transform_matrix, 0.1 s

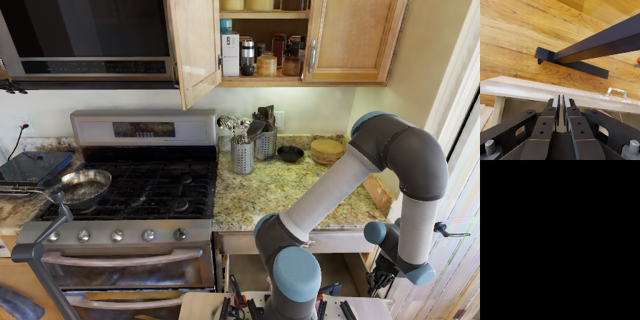R 185 -361 -143, -25 30 -92, -20 91 35, 6. Camera -446 150 820, 86 -1 -52, -1 -100 0
matrix: -0.947 -0.201 -0.249 0.185 -0.273 0.913 0.302 -0.361 0.167 0.354 -0.920 -0.143; gripper: 0.006

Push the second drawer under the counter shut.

matrix: -0.943 0.004 -0.332 0.150 -0.088 0.961 0.262 -0.401 0.320 0.276 -0.906 -0.173; gripper: 0.000
